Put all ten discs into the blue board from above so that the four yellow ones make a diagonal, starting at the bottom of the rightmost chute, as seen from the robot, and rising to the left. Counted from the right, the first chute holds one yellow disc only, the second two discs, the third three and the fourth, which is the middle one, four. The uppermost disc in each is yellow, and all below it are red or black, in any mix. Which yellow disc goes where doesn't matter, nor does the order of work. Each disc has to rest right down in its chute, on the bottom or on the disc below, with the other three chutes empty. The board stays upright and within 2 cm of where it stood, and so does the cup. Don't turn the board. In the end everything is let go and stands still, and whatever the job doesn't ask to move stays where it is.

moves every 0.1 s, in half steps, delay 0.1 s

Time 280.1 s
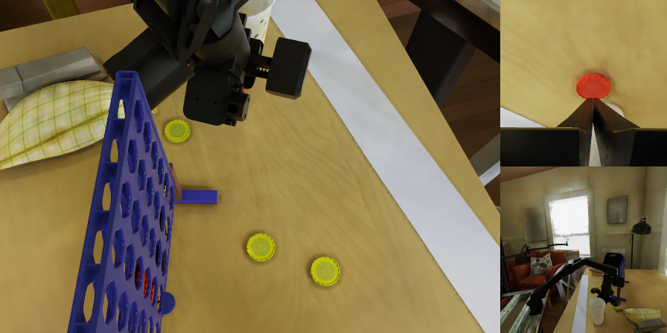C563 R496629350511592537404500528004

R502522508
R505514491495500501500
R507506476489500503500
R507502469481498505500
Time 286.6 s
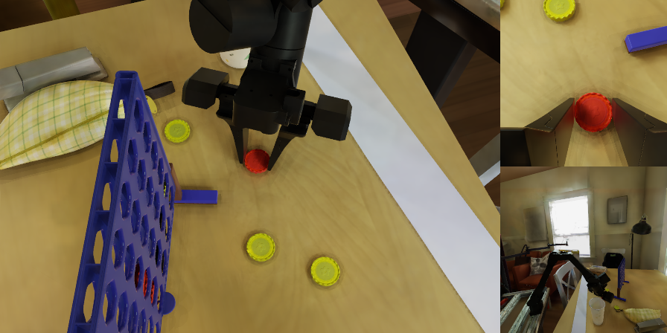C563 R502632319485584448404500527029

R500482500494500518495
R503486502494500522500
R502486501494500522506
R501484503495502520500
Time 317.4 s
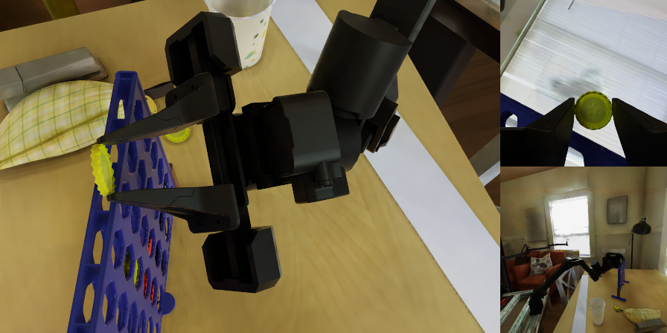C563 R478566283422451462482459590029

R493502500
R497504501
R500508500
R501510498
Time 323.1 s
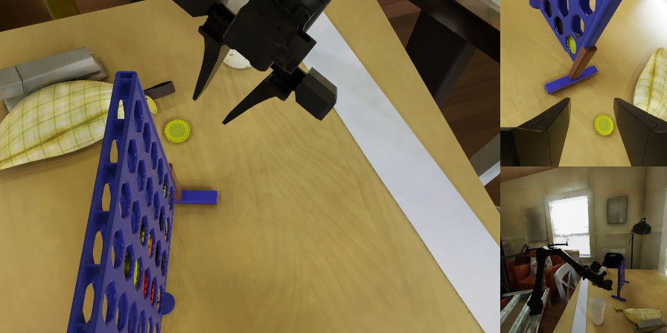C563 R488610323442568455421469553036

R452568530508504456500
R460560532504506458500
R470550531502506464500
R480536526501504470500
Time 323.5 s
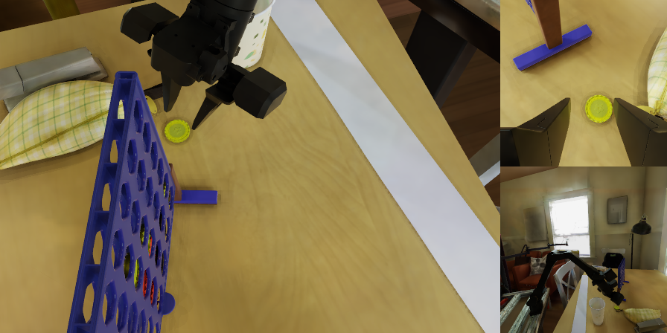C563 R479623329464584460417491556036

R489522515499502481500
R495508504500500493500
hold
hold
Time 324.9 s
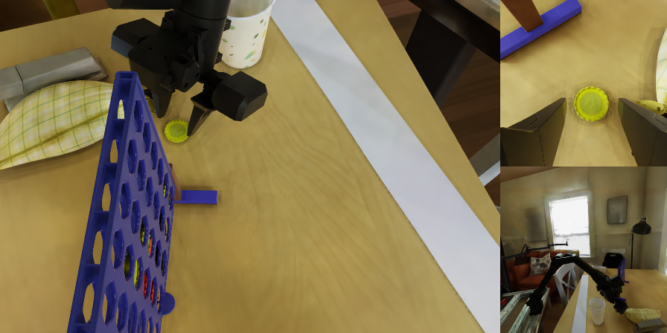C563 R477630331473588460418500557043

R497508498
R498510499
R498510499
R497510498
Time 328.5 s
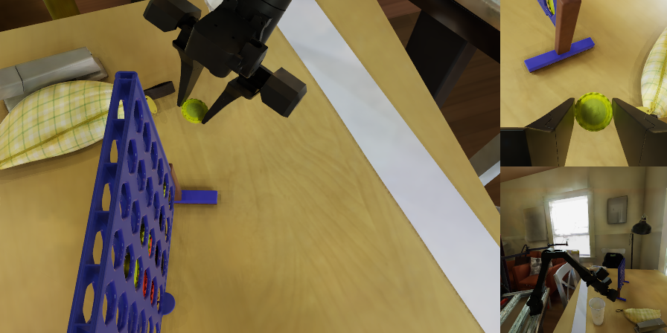C563 R484619328448573455419475553029

R511476497496498514500
R509480496497500512500
R509480496497500512500
R512476495495498516500
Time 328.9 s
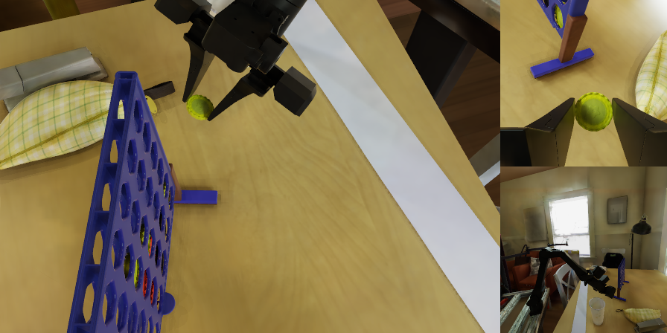C563 R486615327443568454421469553029

R509482496496498511500
R509478496496498511500
R511474497495500516500
R508482498496500511500
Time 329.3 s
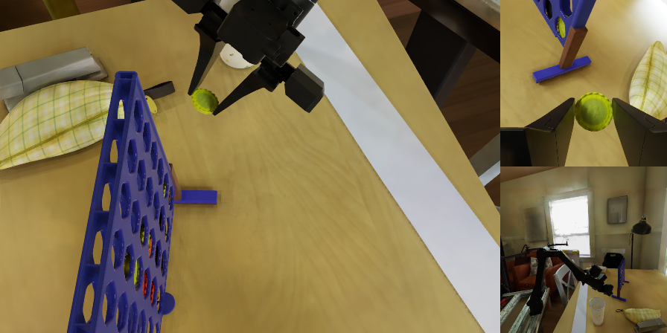C563 R487612327438561452423464553029

R509480496496500511500
R514476496494500515500
R511482497496500511500
R501490498
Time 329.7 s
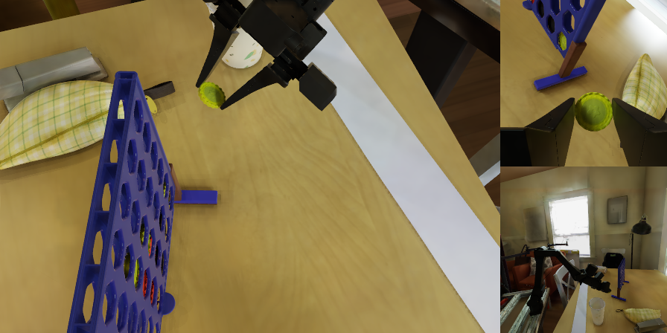C563 R490608326432554450427459555029

R498496499
R501496498
R501496498
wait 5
R497494494498500503500
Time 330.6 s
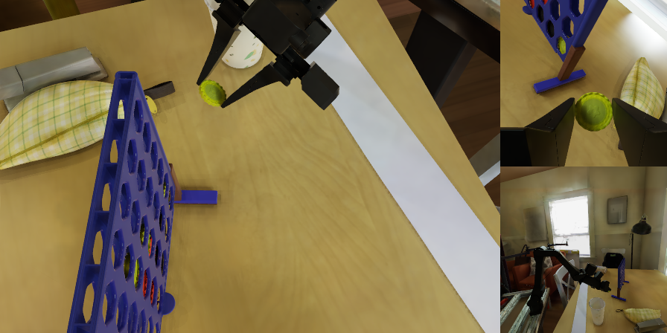C563 R490607326432553450427459555029

R493482477496498511500
R486464457491498523500
R482444436486500531500
R487430423480500537500
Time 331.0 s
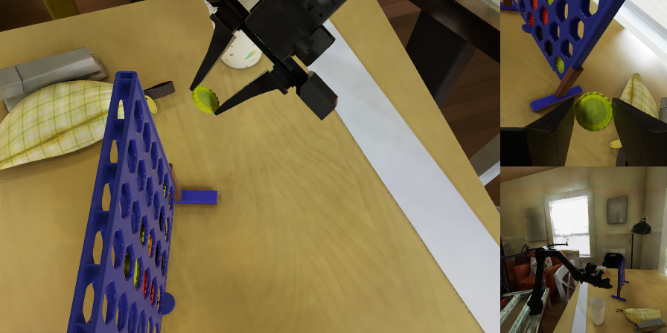C563 R488603320427543447431454556029

R496418416477500540500
R506414418471502541500
R517414424468504539500
R528420433466504534500
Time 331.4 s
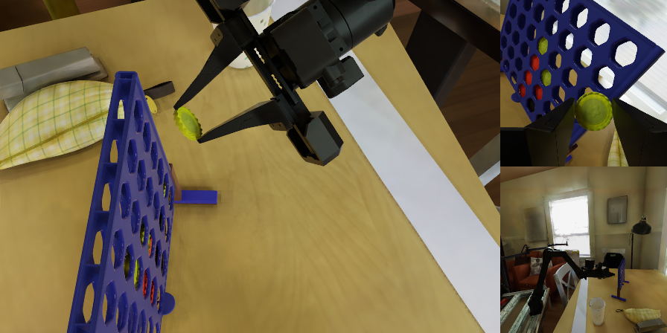C563 R487587304419512443446447565029

R532430445468504527500
R532440458471504522500
R527458474477502515500
R518476485486502508500
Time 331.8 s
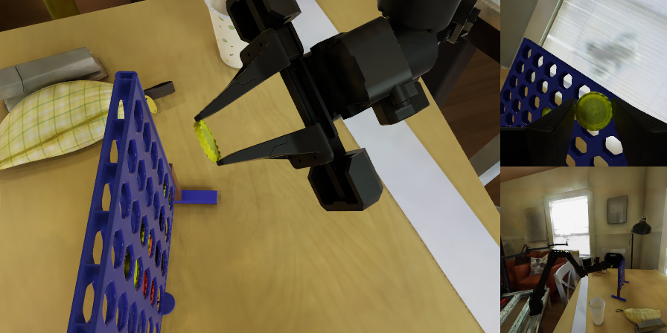C563 R493574293418485445457453577029

R506490494494500503500
hold
hold
hold
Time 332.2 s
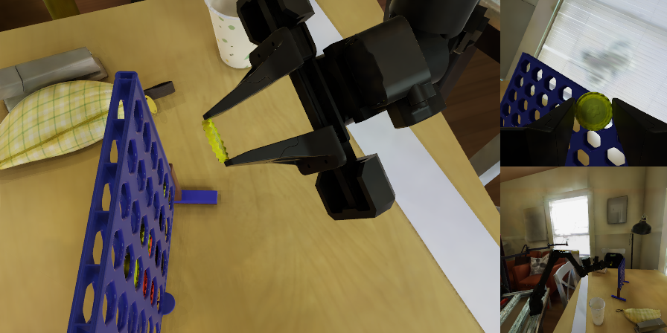C563 R494572292418480446459455579029

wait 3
R490494501500504504500
R479490499502506508500
R472484500502508508500
R471486502504508509500
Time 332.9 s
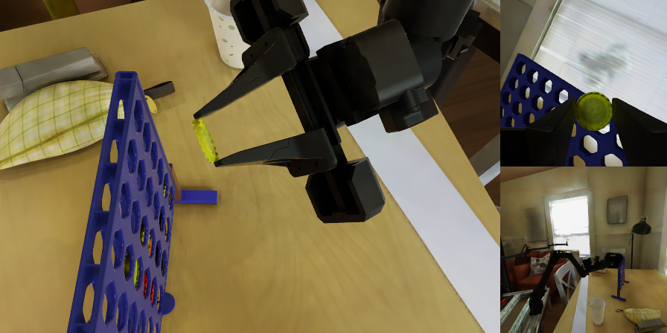C563 R492571291418478448462453580029

R476490502502508508500
R477490500503506506500
R479488499503506506500
R478488501502506508500
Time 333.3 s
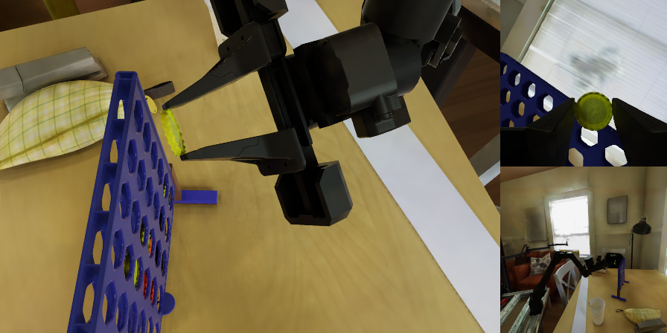C563 R487568291417474451468450581029

R481492501500506507500
R481490501501504505500
R484490500501504505500
R486492501501504505500
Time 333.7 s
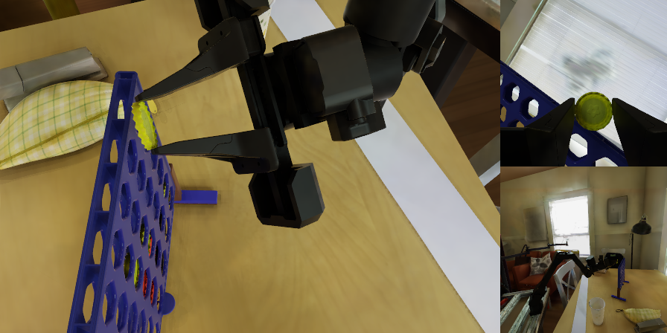C563 R483566291416471454473448581029

R488496500499504509500
R488496500497506512500
R488500500497506512500
R490498501497506510500
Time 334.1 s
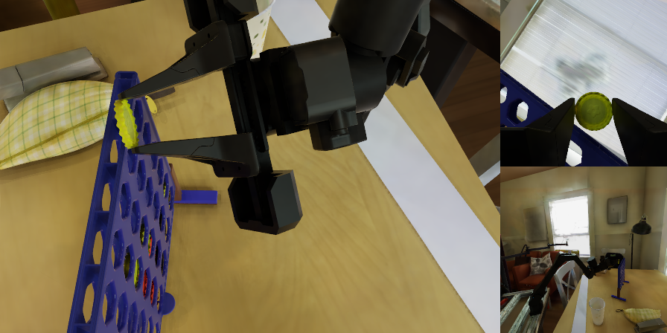C563 R480566291417465456479447582029

R489498503497506510500
R492498502497504510500
R492500502
R493504500
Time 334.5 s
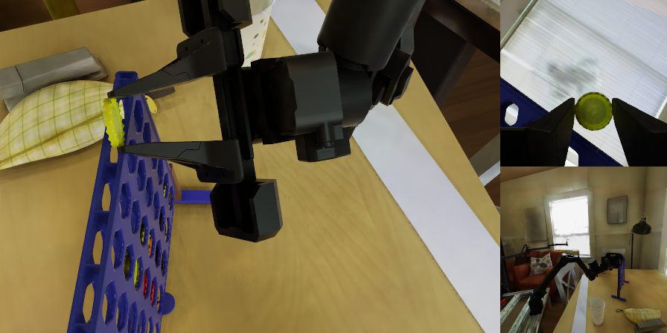C563 R479566291418459460485447584029

R493502500
R496504500
R498506499
R500508500
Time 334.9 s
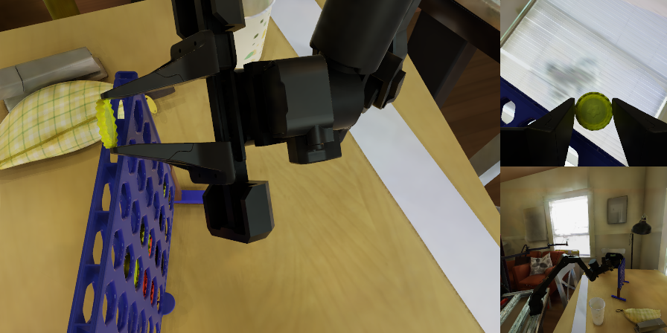C563 R477567291418459460486447584029

R499510502
R500510500
R500508500
R500506500
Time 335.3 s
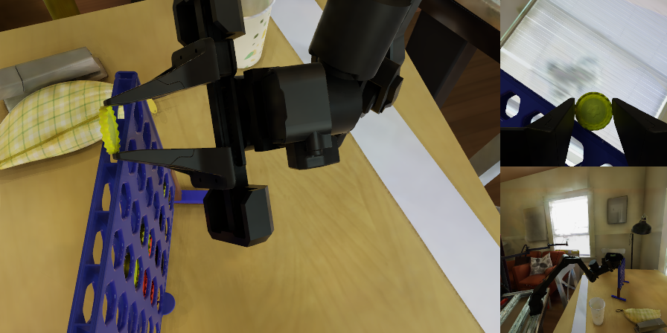C563 R477568291418459460486447584029

hold
hold
hold
R500498500501502498514
R499494502501502498508
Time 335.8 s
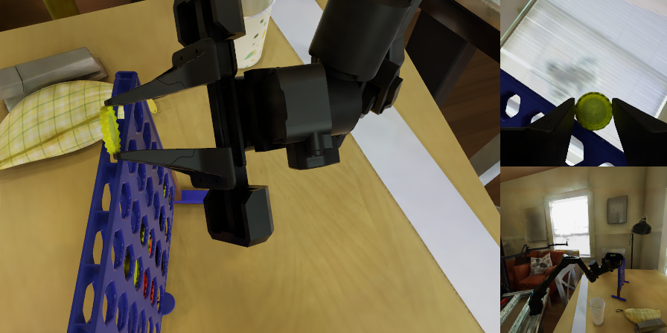C563 R478568291418459460486447584031

R503494499501498498500
R506496497502496497495
R511494497
R510496499500498496500
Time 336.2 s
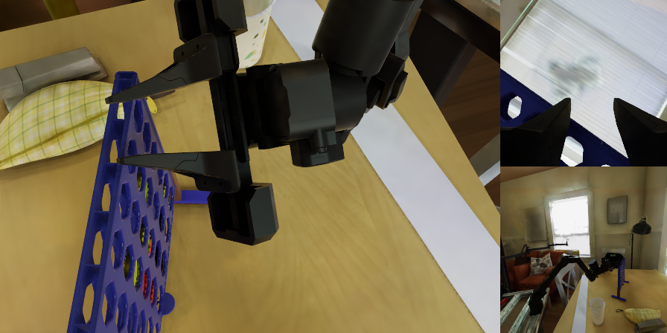C563 R478568291418461459484447583036

R508496498499496495500
R504496500
R511494497503494490500
R518486497506492482500
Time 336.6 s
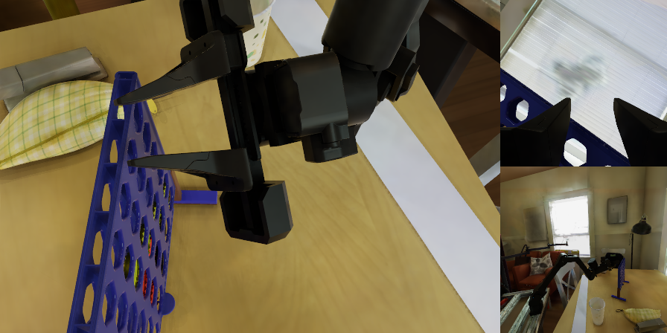C563 R480567291417464457480447583036

R513490498504494486500
R505494499
hold
hold
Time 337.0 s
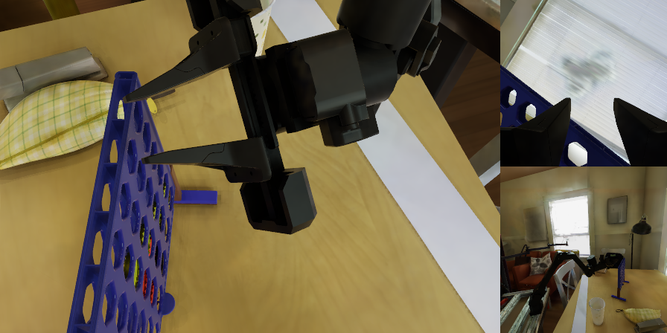C563 R482566290416471454474448581036

hold
hold
R508494498503498490540
R516488496506494482540
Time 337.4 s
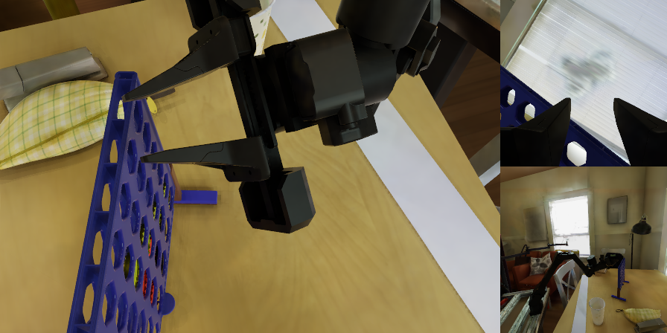C563 R482565290416472453473447581043

R525484494509492477536
R522486494510492478514
R522486494510494478505
R522486494510494478500
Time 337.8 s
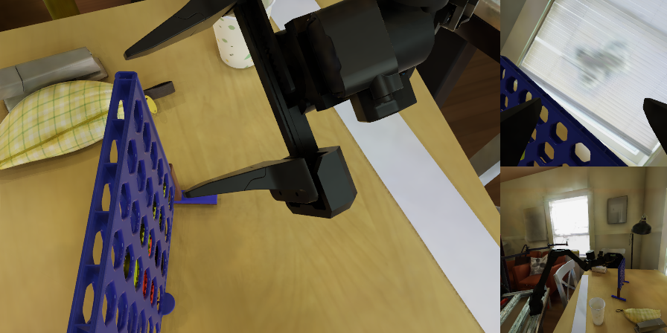C563 R486563289415487448462447576086

R522484494512494479500
R525484494512494479500
R522484494515496479500
R522484494515496479500
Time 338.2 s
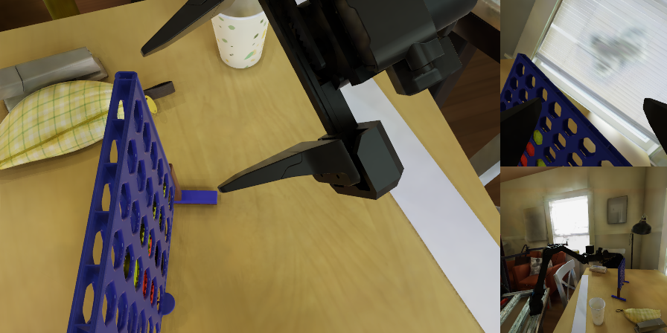C563 R491560288417505445451447569086

R522484494516496481500
R523484497516498481500
R515490497509498489500
R504494500
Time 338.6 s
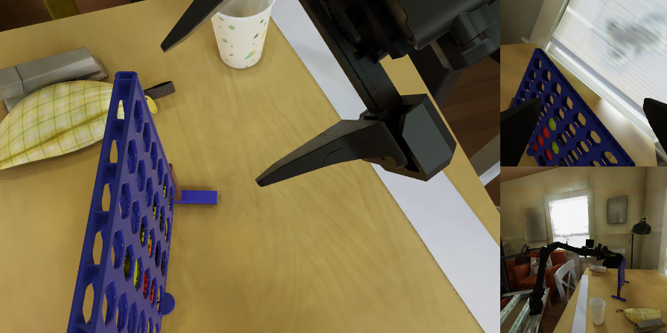C563 R496557287420521444443447563086

hold
hold
hold
hold
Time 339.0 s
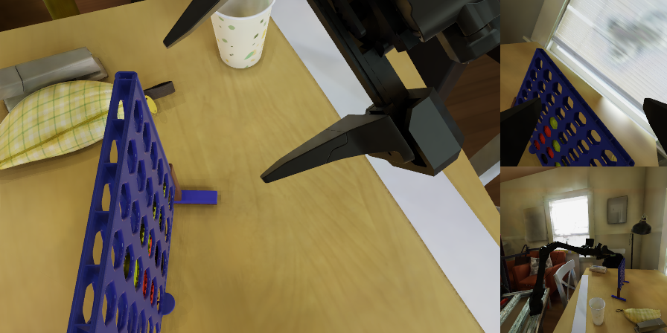C563 R495556287420522445442448563086

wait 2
R500500500510502492500
R501504498520504482500
R502502501526502476500
R501506503524504475500
R500502500514502485500
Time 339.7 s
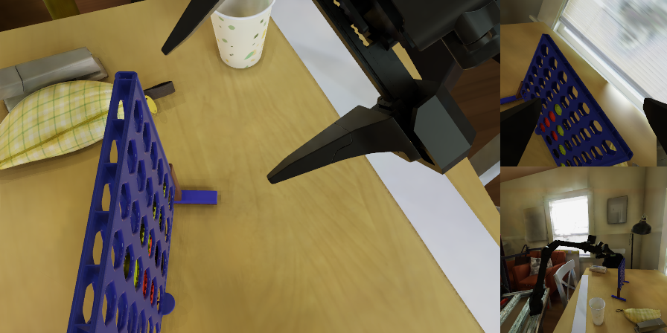C563 R496557287423539450437447557086

R500502500505502496500
hold
hold
hold
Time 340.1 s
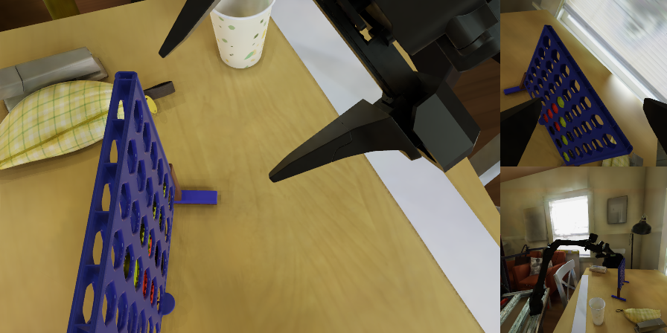C563 R496557287424544452435448555086

hold
hold
hold
hold
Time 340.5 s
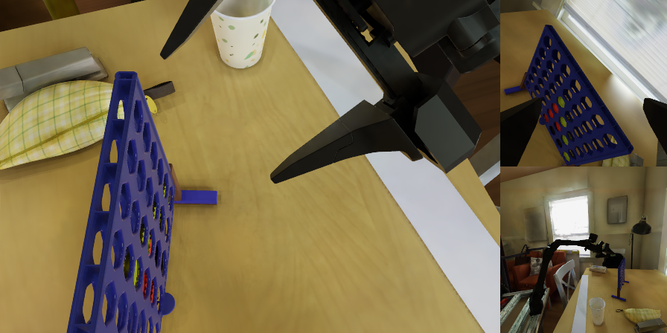C563 R496557287424544452435448555086

hold
hold
hold
hold
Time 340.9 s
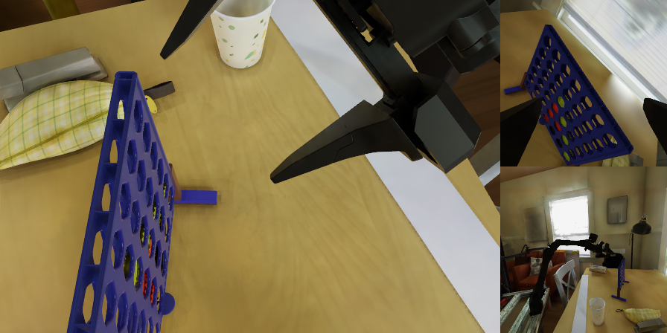C563 R496557287424544452435448555086

hold
hold
hold
hold
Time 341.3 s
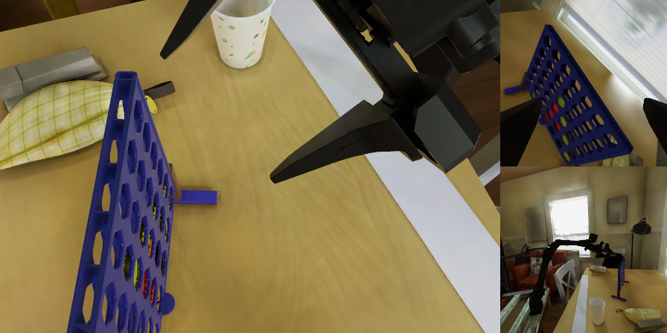C563 R496557287424544452435448555086

done
